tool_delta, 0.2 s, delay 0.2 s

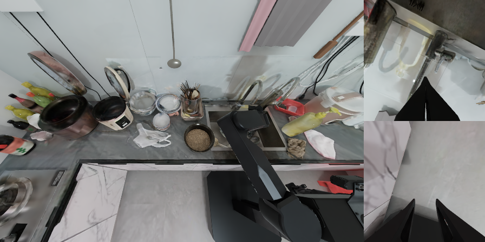R 1099 1275 -74, 31 94 12, 34 0 -94, 43. L 492 604 467, 15 34 93, -90 44 -2, 0. Base. Camera 756, -1 87 50, 100 1 0

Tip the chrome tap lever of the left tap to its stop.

R500500500500500500501 L505504506499501501500
